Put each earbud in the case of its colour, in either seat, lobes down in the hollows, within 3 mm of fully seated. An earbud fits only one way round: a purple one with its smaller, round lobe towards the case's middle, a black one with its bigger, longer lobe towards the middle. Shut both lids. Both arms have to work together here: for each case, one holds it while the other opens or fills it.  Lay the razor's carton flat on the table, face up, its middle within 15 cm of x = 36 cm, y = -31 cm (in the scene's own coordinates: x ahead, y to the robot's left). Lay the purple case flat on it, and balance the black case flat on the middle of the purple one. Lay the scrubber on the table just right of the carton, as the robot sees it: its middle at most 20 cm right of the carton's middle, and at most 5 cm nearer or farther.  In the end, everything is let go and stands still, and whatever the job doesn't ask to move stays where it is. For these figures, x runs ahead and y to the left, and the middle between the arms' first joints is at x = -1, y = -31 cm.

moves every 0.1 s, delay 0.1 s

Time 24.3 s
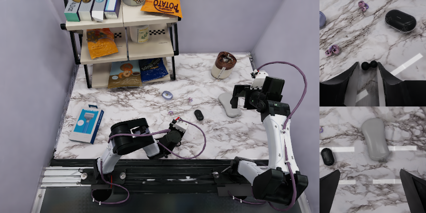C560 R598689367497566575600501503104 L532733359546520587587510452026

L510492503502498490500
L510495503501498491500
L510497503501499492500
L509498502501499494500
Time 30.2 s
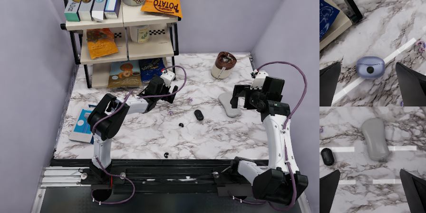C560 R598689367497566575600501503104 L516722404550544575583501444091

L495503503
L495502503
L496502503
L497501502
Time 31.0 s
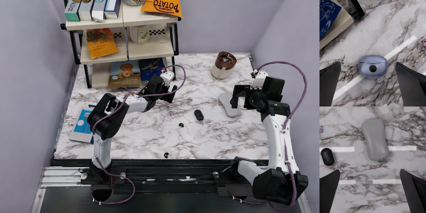C560 R598689367497566575600501503104 L514723405549546574583501445091

hold
L504505498
L507510496
L507516497
L506517497
L504514498
L504512497
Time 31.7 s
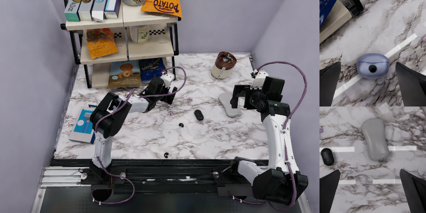C560 R598689367497566575600501503104 L515728405549548573583501444091

L503511496
L502513494
L501514493
L500515492
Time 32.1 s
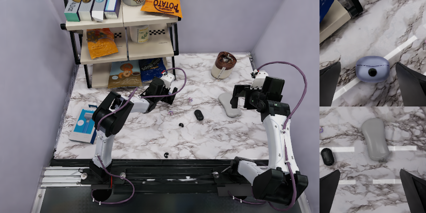C560 R598689367497566575600501503104 L515729406549546574583501444091

L500516492
L500514491
L500512491
L499509491
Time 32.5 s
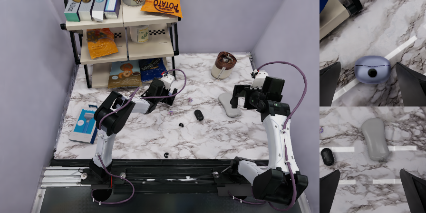C560 R598689367497566575600501503104 L515732406549546574583501444091

L500508491
L500508491
L500509491
L500507492
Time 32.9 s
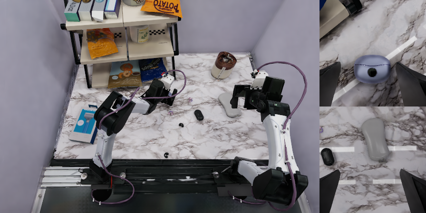C560 R598689367497566575600501503104 L515733405549546574583501444091

L501503495
hold
L499499501
L499499501
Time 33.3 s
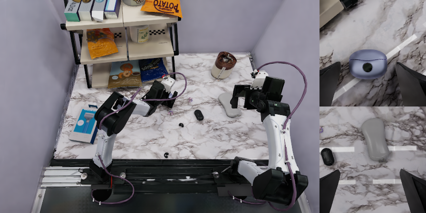C560 R598689367497566575600501503104 L516734404550546574583501444091

hold
hold
hold
R498497503502499500460 L499500500500501500460
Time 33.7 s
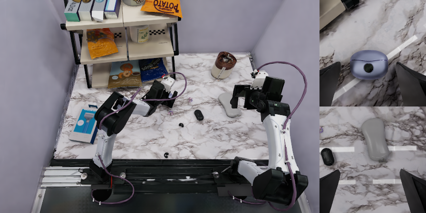C560 R598689367497566575600501503104 L516733404549545574583501444091

R495494505503498501460 L499500500500501500460
R492490508505497503460 L499500500500501500460
R488486511507495504483 L500500500500501500460
R485481514509494506488 L501500499500501500460
